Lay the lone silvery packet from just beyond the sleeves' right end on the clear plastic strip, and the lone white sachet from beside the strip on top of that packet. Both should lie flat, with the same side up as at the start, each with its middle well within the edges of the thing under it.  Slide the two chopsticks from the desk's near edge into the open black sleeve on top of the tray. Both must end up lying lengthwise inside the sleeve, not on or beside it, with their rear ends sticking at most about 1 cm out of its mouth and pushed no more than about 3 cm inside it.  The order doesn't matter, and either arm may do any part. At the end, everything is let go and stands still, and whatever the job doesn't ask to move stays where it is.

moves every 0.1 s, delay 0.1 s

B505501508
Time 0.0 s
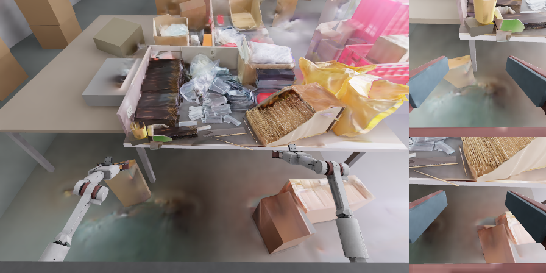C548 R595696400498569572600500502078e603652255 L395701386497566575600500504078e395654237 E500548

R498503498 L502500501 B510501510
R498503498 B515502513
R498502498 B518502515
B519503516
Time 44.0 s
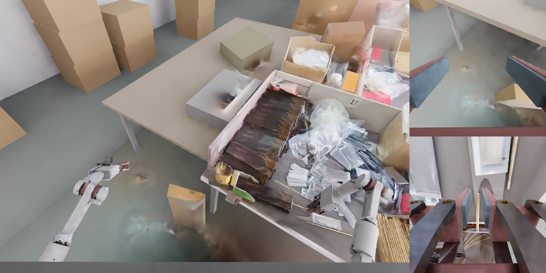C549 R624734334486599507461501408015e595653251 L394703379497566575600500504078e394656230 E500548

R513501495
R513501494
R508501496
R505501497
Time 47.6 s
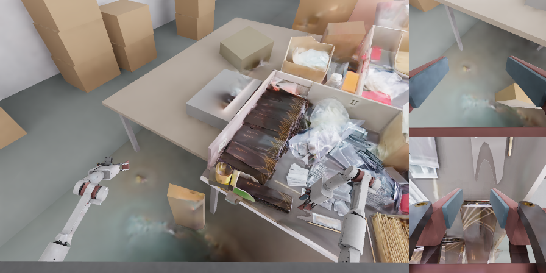C549 R613728338486599507461501408040e588653254 L394703379497566575600500504078e394656230 E500548

R507492498
R504497499
hold
hold
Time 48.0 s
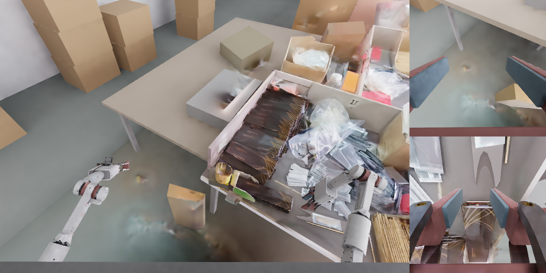C549 R615726338486599507461501408040e590653253 L394703379497566575600500504078e394656230 E500548

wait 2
R512502495e505500501
R541506482499499500500e517500500
R573509468498497500500e531499499
R590508458499497501500e539497498
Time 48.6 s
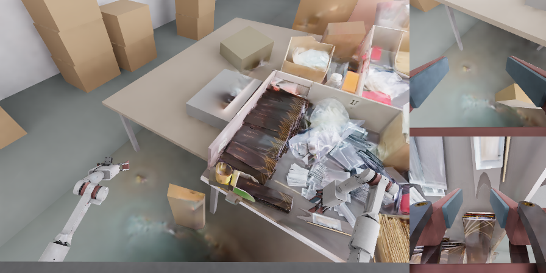C549 R627727333486599506463500407040e594653253 L394703379497566575600500504078e394656230 E500548

R590503454501498501500e540496496
R574500459501498501500e534495495
R545498474e523496497
R518498491e508499498
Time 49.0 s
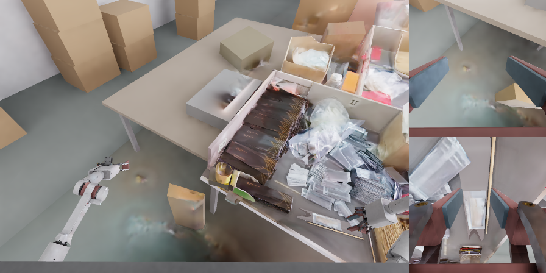C549 R663728314484599505467500406040e609651252 L395703379497566575600500504078e394656231 E500548

R503500499
hold
hold
hold
R497506500501499500466
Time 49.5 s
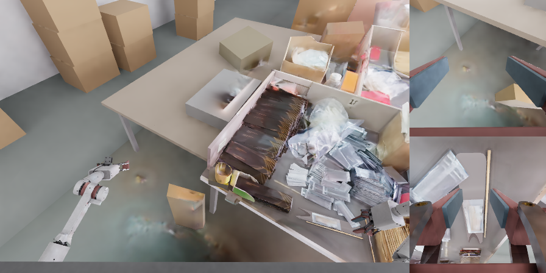C549 R664728313484599505467500406040e611651252 L394703379497566575600500504078e394656230 E500548

R495511499501499500466
R493512498500499500478
R494510499
R496511500
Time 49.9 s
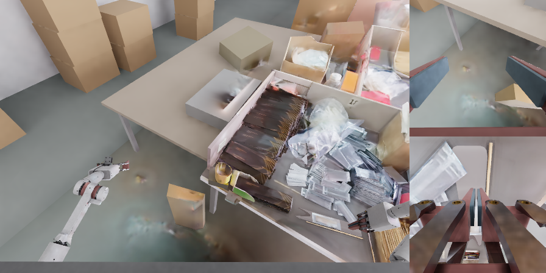C549 R662732314484599506469500405003e610651251 L394703379497566575600500504078e394656230 E500548

R497513500
R497513499
R498509500
R499505500
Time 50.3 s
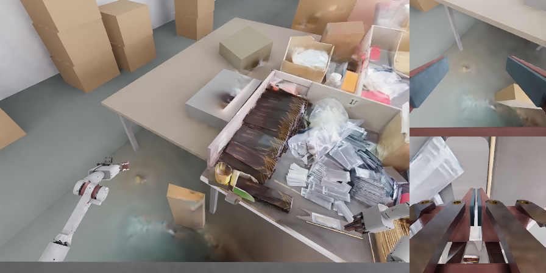C549 R660737314484599506469501405003e609651250 L394703379497566575600500504078e394656230 E500548

R500505500
R498503496500502500500
R497500493500504500500
R496500491500505500500
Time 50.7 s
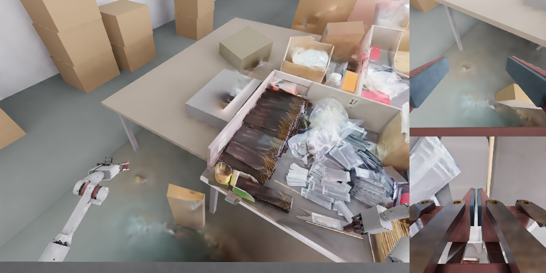C549 R660739313484599506468501405003e608652250 L394703379497566575600500504078e394656230 E500548

R497500491500505500500
R496500491500505500500
R496500491500505500500
R496500491500505500500
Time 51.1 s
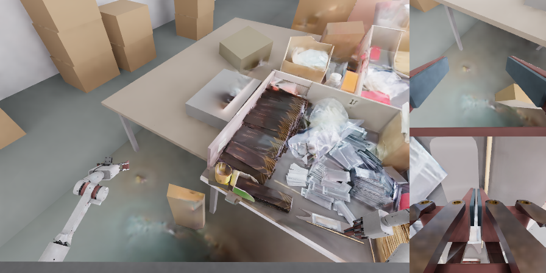C549 R659739309485599507460501408003e605653247 L394703379497566575600500504078e394656230 E500548

R497500492500505500500
R498500495
R499495496500500500527
R500490495500499500527
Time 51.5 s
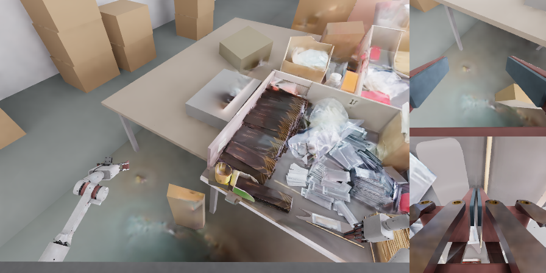C549 R658738306485599508456501410008e602654244 L394703379497566575600500504078e394656230 E500548

R501491495500500500517
R502493493
R502492490500499500500
R501492489
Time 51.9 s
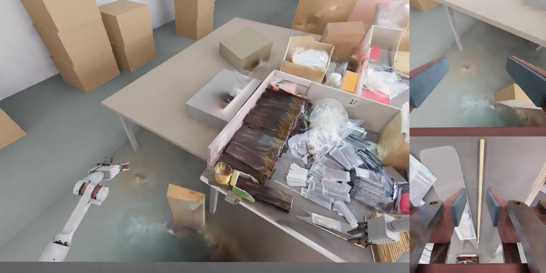C549 R658734303485599508456501410029e602654242 L394703379497566575600500504078e394656230 E500548

R501496493
R501499498
hold
hold
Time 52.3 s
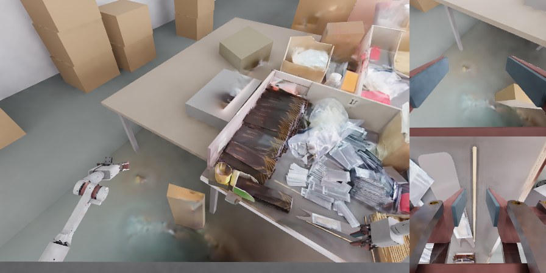C549 R658733301485599508456500410029e602654241 L394703379497566575600500504078e394656230 E500548

hold
R503505502500501500488
R506509504500502500488
R504505503500502500492
R501505500
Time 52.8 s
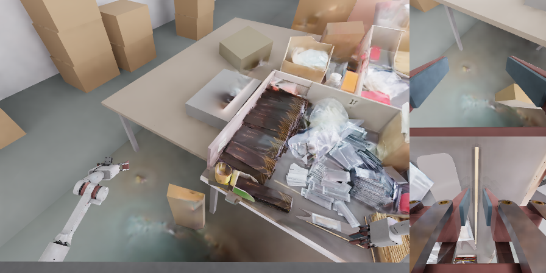C549 R659735302485598508455500411018e602654241 L394703379497566575600500504078e394656230 E500548

R500509498
R499509497
R499508498
R500507500
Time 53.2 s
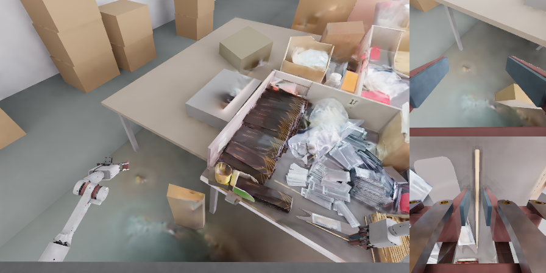C549 R660738301485599508454501411017e603654241 L394703379497566575600500504078e394656230 E500548

R500505500
R500503500
R500501500500500500483
R500500500500500500483
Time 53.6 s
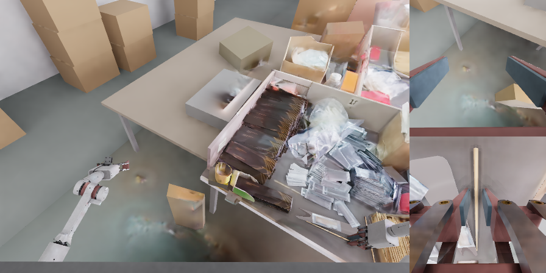C549 R659739301485598508454500411013e603654241 L395703379497566575600500504078e394656230 E500548

R499501498499499500492
hold
hold
hold
